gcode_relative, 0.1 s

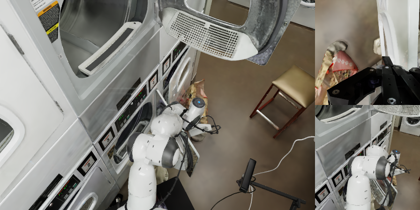R 389 -490 889, 4 -1 -100, 13 99 0, 0. Camera -129 -7 2260, 48 -23 -84, -43 -90 0

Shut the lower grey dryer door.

G91 G1 X0.0 Y0.9 Z-3.6 A0.0 B0.0 C0.0 S0.2
